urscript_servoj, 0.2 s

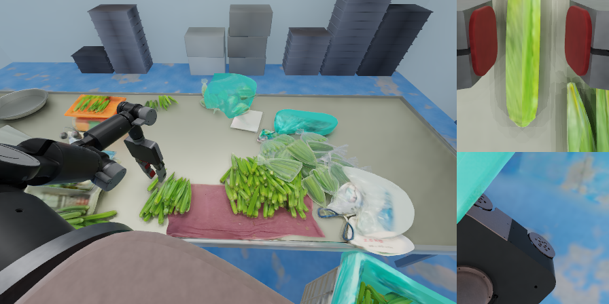R joints -108 88 -69 134 10 -117 -144, 143 -562 66, 0 0 -100, -79 -61 0, 106. L joints -117 -65 98 -54 -26 82 1, 376 649 29, 0 1 -100, 11 -99 -1, 45. Torso joints 206. Base. Head 30 48. Camera 66 41 862, 57 34 -74, 51 -86 -1
servoj([-1.8829, 1.5304, -1.1997, 2.3342, 0.1723, -2.0465, -2.5179]) # right
rq_move(0) # right
servoj([-2.0483, -1.1269, 1.7024, -0.9427, -0.4573, 1.4282, 0.0175]) # left
rq_move(147) # left
set_torso([0.206])
set_base([0.000, 0.000, 0.0000])
set_head([0.5253, 0.8392])

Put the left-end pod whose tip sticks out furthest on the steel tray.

rq_move(139) # left
set_base([0.000, 0.000, -0.0001])
